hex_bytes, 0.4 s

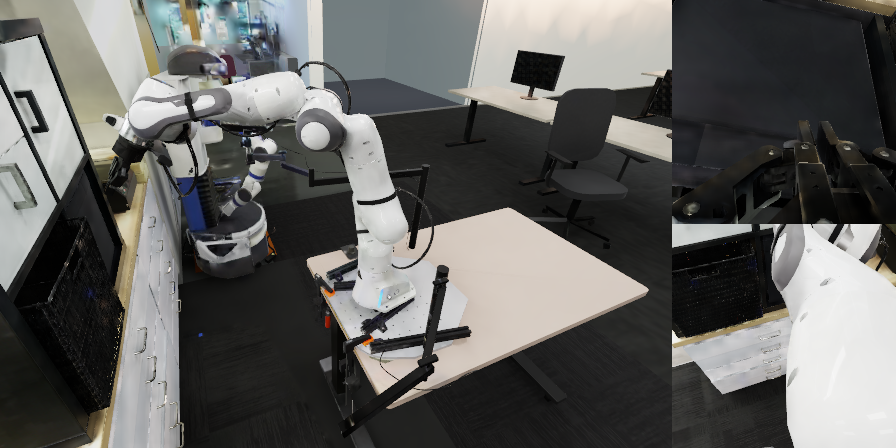R -646 445 895, -55 80 -25, 50 8 -86, 11. Camera 791, 0 53 85, 100 0 0

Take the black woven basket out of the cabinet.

6E6C7E5BF76C9F532CAE0
